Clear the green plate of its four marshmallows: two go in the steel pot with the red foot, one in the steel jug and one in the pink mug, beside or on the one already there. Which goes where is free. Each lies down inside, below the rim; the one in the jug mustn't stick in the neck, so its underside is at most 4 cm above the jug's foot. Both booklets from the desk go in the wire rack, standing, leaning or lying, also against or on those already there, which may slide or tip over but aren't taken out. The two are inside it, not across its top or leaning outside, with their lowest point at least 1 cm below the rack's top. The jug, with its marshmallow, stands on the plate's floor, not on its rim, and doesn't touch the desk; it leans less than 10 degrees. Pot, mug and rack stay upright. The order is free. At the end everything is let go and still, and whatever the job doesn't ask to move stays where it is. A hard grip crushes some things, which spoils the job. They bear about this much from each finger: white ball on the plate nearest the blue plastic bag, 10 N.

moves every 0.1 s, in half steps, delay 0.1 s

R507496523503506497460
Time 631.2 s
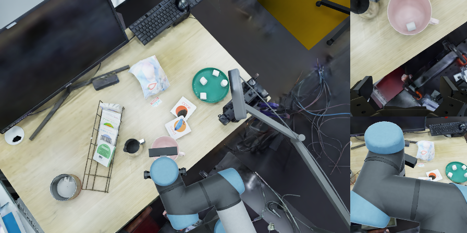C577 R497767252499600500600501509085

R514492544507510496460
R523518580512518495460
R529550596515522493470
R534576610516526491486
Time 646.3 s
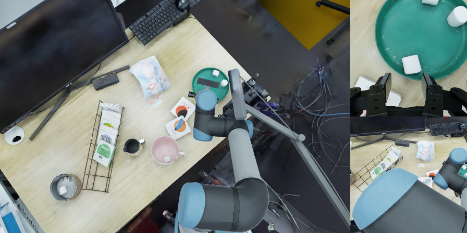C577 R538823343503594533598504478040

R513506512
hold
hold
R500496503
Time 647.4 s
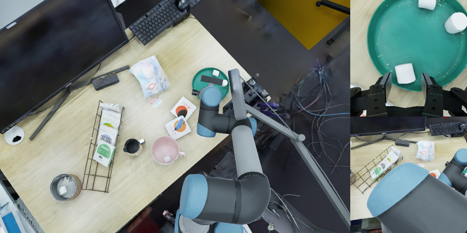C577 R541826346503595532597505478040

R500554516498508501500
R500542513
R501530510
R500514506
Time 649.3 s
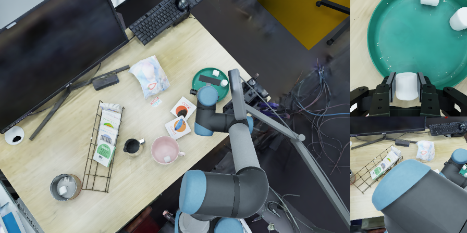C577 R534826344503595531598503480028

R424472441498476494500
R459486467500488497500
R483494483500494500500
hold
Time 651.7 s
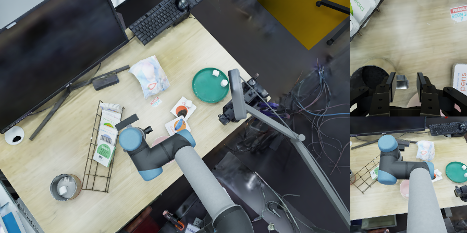C577 R465809293499598520585490552028

R390474423492466494500
R390478423492466494500
R390480423491464492500
R387484423494464492500
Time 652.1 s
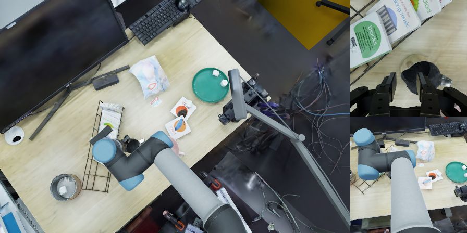C577 R445804279500599515571490569028

R388486422494464492500
R387492423494466492500
R388494422492464491500
R386502421494464492500
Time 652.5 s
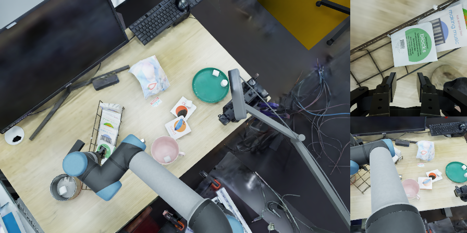C577 R425801265502599511554490584028

R386508421494464492500
R385520424494464492500
R388528424494464492500
R398534429494466492500
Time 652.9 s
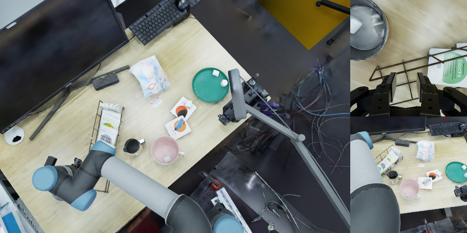C577 R403803250505600507530492595028

R406536436495470494500
R429540453495476494500
R446544465496482495500
R473532481497492497500
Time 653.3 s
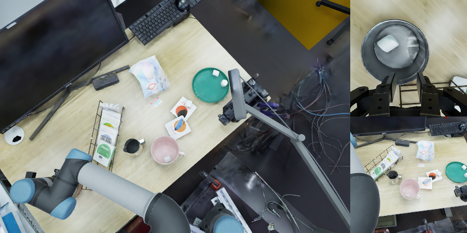C577 R390809241507600505515494599028

R487518490
R497504497
R497504500
R497504500
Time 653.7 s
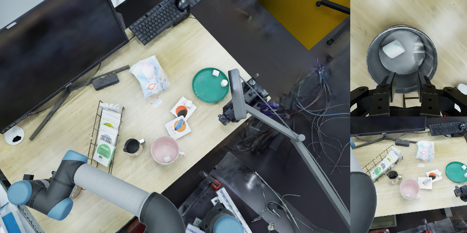C577 R388811239507600505513494599028

hold
hold
hold
R516480510500506503512
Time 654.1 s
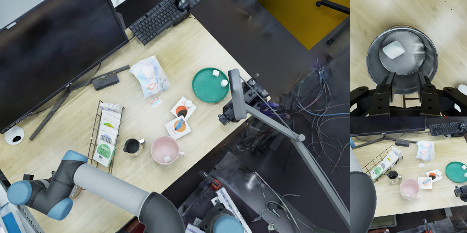C577 R387812239508600505513494599028

R535460520501512504512
R570454542504526507512
R593462557505534509500
R611476568506540510500
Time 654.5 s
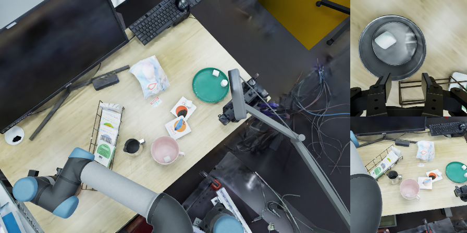C577 R395807244506600505523494597040

R612482570506540510500
R614490571508540512500
R615494573508540512500
R615500573508538512500
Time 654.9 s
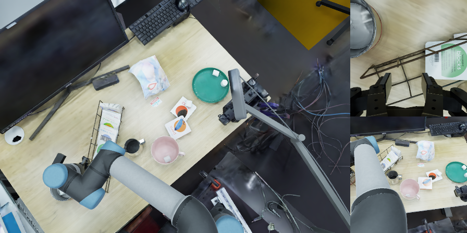C577 R415804256501600508547493588040

R615504573509536511500
R616506574509534511500
R616508574511534509500
R616510574511534509500
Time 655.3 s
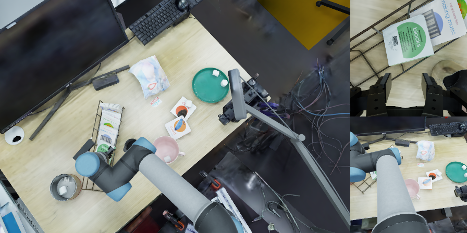C577 R438806271496599514567492573040

R616514574511534509500
R617514576511534509500
R616516577511534509500
R616514577511534509500
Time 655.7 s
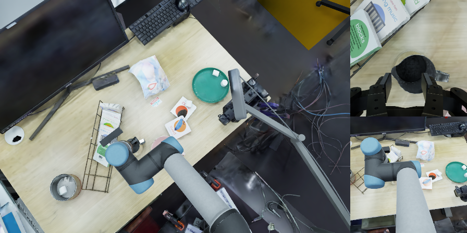C577 R456809283495598520580492559040

R613516577508534509500
R614514579506536508500
R613514580505536506500
R611510581505536506500
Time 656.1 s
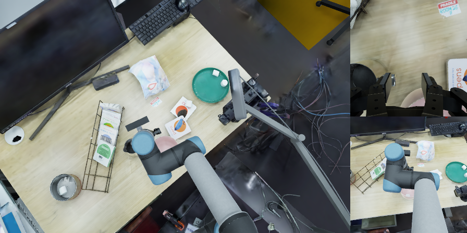C577 R479813299495596526593494537040

R608510581502536506500
R607512582501538504500
R607512585498538504500
R604512588498540504500
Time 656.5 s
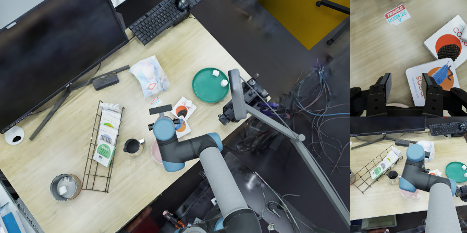C577 R496815312498596528598497518040

R602512589495540504500
R594518583495536504500
R587520578496532501500
R563530559497524503500
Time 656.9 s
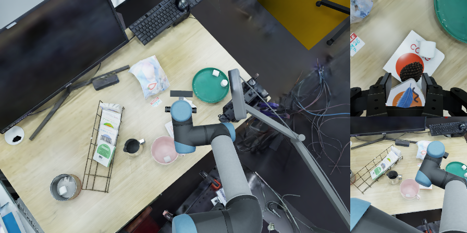C577 R514817327502597526600499495040

R547536546498518501500
R524526522498508501500
R512510511
hold
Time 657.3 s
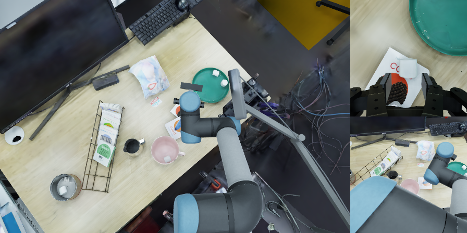C577 R521823334504597524599500485040

hold
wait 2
R504522507
R506544513
R506558516
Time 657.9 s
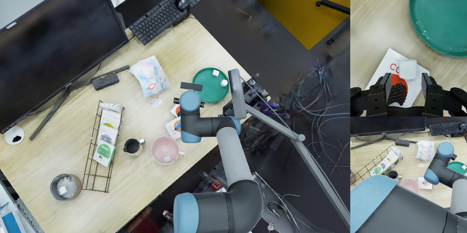C577 R521824335504597524599500485040

R505554512
R504542507
R503532503
R501516502
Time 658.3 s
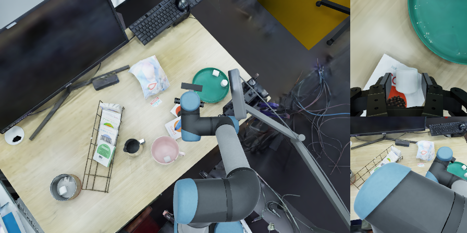C577 R522833338504597524599500485040

R499510498
R500504497
R500504497
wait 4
R500500500500502500485
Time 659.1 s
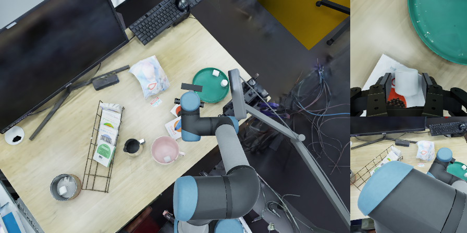C577 R522834338504597524599500485040

R500500500500502500485
R500500500500500500486
hold
R500482497
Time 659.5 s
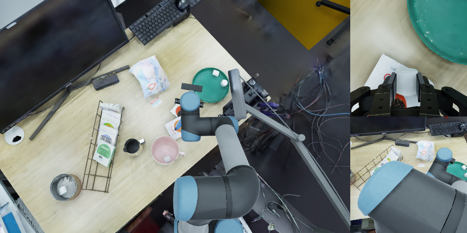C577 R522834338504597524599500485025

R499464496
R493440482501504502500
R486430475
R479440463501508502500
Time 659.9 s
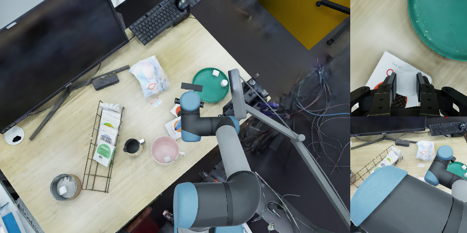C577 R521827335504597524599500483025

R476458460501508502500
R484480472501506502500
R492488488
R499494498
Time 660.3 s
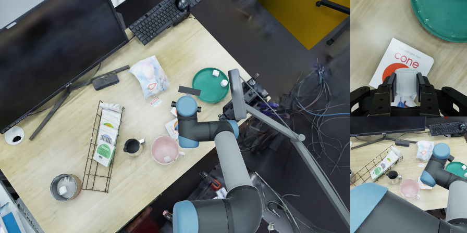C577 R518822330504597524598501480025

R499494498
R500494500
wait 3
R486490475501506502500
R470480449500510503500
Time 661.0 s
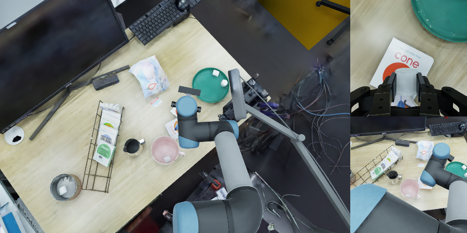C577 R518821329504597524598501480025

R454468413495516504500
R453462398490518503500
R454458384483518504500
R457456384479518503500
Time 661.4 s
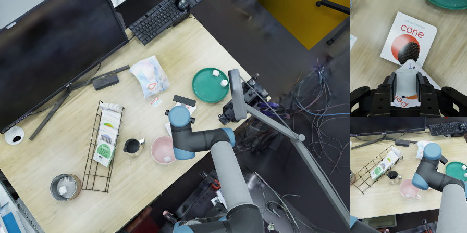C577 R511816314504598520596502471025

R455462383477514504500
R451468381480512504500
R449482391485508505500
R448492399487506503500
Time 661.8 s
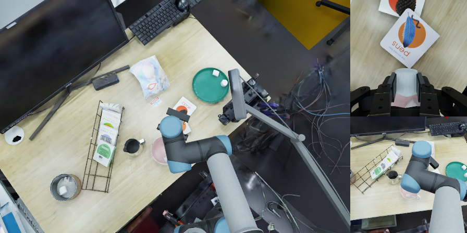C577 R502809294503600507593500462025

R459512427491504502500
R469524445494502502500
R485524473
R494512487
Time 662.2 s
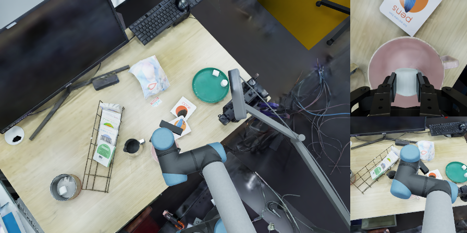C577 R495811280501600502592500460025

hold
hold
R500528497
R499552496498502501500
R499574496
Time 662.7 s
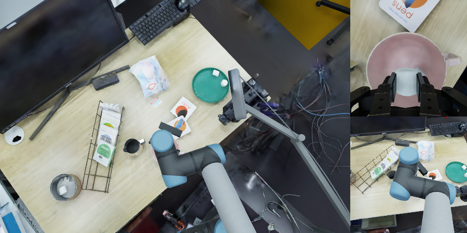C577 R495815280501600502592500460025

R497578497
R500572497
R500560497
R502532499
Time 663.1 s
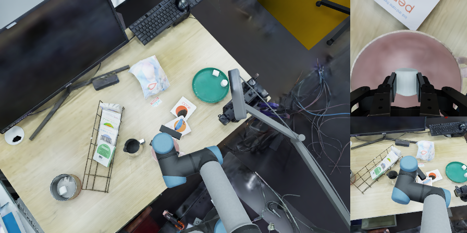C577 R495826279500600502591500459025

R500516500
hold
hold
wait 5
R500500500498500501515
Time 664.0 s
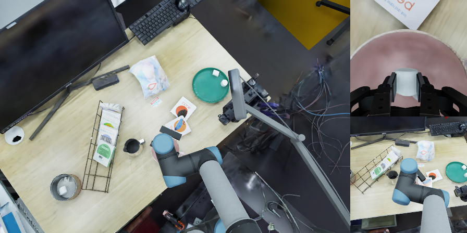C577 R495829279501600501591500459025

R500498500498500501515
R500470500500500500515
R500440500
R510406518504500499500
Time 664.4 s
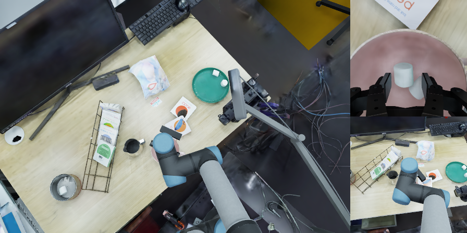C577 R495827279500600501591500459040

R520396533507500499500
R544428570517498499500
R562466594526498496500
R579500614529498497500
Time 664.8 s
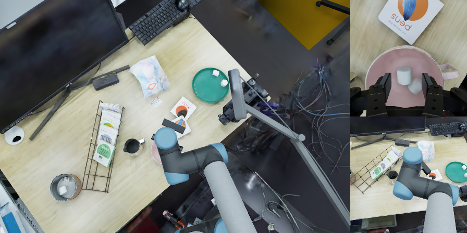C577 R499812287501600508592502460040

R580506616526498494500
R582516614523498493500
R580520613521498490500
R582522614521500490500
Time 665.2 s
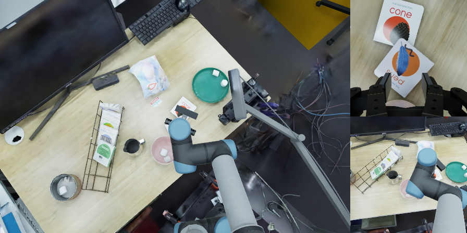C577 R514813308505597524592505462040

R582522614519500489500
R583522616518500490500
R582520614518498490500
R582518617516498491500
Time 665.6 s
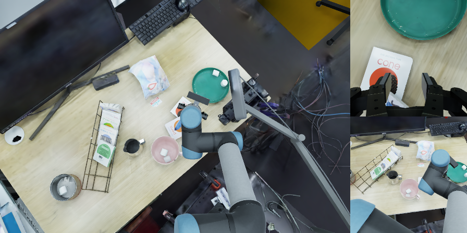C577 R528817329510593536593504462040

R580516618516496491500
R580516621515496493500
R577514621516494494500
R569516612516494494500
